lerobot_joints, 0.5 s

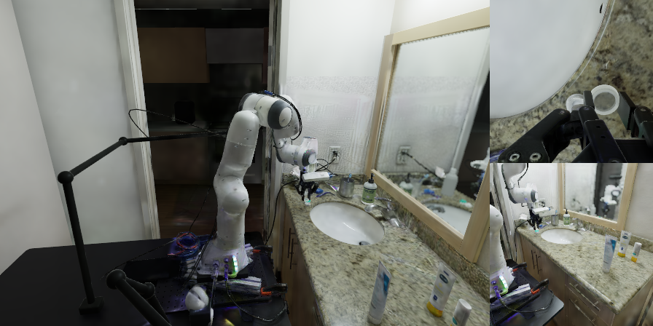R joints 7 14 29 -130 -11 144 -49, 441 319 64, 4 1 -100, -100 -2 -4, 30. Camera -60 -880 704, 13 94 -33, 99 -13 0
{"j1.pos": 6.7, "j2.pos": 13.9, "j3.pos": 29.0, "j4.pos": -130.0, "j5.pos": -11.0, "j6.pos": 143.7, "j7.pos": -48.8, "grip.pos": 34}

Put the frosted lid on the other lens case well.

{"j1.pos": 9.3, "j2.pos": 19.9, "j3.pos": 27.6, "j4.pos": -122.1, "j5.pos": -12.5, "j6.pos": 139.4, "j7.pos": -44.1, "grip.pos": 0}
